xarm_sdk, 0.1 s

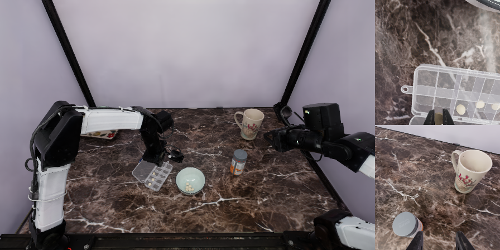R 278 -291 218, 76 31 -57, 37 -93 -1, 37. L 291 119 46, -2 -12 -99, -96 27 -1, 10. Camera -176 -1 655, 76 0 -65, 0 -100 -1
right.set_servo_cartesian([277.9, -291.3, 218.1, -179.1, -55.4, 20.7])
right.set_gripper_position(339)
left.set_servo_cartesian([291.2, 118.8, 45.9, -179.5, -7.0, -105.6])
left.set_gripper_position(95)

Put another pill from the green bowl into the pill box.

right.set_servo_cartesian([277.8, -291.3, 218.0, -179.2, -55.4, 20.8])
right.set_gripper_position(332)
left.set_servo_cartesian([288.8, 120.9, 43.8, -180.5, -6.4, -105.6])
left.set_gripper_position(63)
